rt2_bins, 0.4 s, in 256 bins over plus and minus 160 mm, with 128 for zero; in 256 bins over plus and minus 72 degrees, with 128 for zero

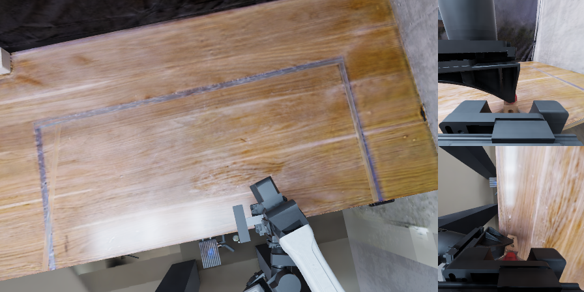R 336 -207 81, -5 0 -100, 100 0 -5, 21. L 327 -204 32, 97 -26 -1, -26 -97 -2, 26. Camera 433 -41 959, 14 -3 -99, -21 -98 0

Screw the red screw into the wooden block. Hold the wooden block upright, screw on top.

0 126 130 128 126 129 82 255 128 128 128 127 128 128 255
